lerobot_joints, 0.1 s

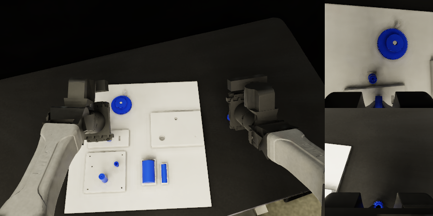R joints -7 99 52 2 0 0, 411 -300 25, 70 -8 -71, -12 -99 -1, 13. L joints -19 128 105 -44 7 -7, 450 67 33, 33 -24 -91, -26 -95 15, 10. Camera 146 -5 777, 42 -12 -90, -29 -96 0
{"right_j1.pos": -7.0, "right_j2.pos": 99.3, "right_j3.pos": 52.1, "right_j4.pos": 2.2, "right_j5.pos": -0.3, "right_j6.pos": 0.3, "right_grip.pos": 17, "left_j1.pos": -18.9, "left_j2.pos": 128.0, "left_j3.pos": 104.7, "left_j4.pos": -43.7, "left_j5.pos": 6.6, "left_j6.pos": -7.1, "left_grip.pos": 14}

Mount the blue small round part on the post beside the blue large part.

{"right_j1.pos": -7.0, "right_j2.pos": 99.4, "right_j3.pos": 52.1, "right_j4.pos": 2.2, "right_j5.pos": -0.3, "right_j6.pos": 0.3, "right_grip.pos": 0, "left_j1.pos": -20.3, "left_j2.pos": 127.5, "left_j3.pos": 103.6, "left_j4.pos": -42.7, "left_j5.pos": 2.4, "left_j6.pos": -7.9, "left_grip.pos": 0}
